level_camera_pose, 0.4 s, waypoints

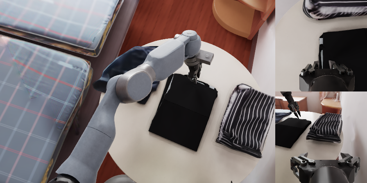R 423 1078 33, 13 58 80, 99 0 -15, 103. L 289 1146 510, 30 95 -10, -45 5 -89, 34. Camera 1187, 0 93 36, 100 0 0
R606769258513558580599500485103 L572786377530595490455505411034

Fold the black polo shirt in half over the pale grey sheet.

L572782378530595490455505411034
